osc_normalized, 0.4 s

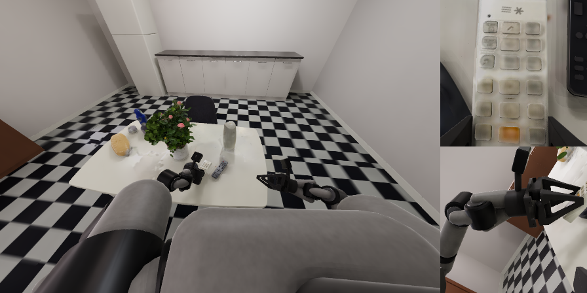R 340 -112 169, 23 97 11, 52 -3 -86, 72. L 428 175 66, 61 -28 -74, -41 -91 1, 42. Base. Camera 63 59 637, 70 1 -71, 2 -100 0

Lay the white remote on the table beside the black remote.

[0.000, 0.000, 0.000, 0.000, 0.000, 0.000, -0.60, 0.003, -0.305, 0.023, -0.011, -0.017, -0.044, 1.00, 0.000, 0.000, 0.000]
